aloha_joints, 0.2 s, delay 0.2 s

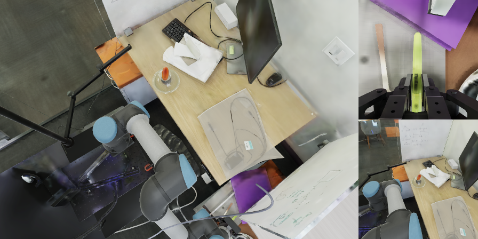R joints -271 -26 80 -149 -64 -96, 227 -736 -93, 43 -9 -90, 8 -99 14, 10. Camera 104 -432 1309, 19 24 -95, 79 -61 0
[-4.732, -0.462, 1.405, -2.601, -1.120, -1.683, 0.12]

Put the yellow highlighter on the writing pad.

[-4.733, -0.448, 1.404, -2.618, -1.117, -1.694, 0.00]
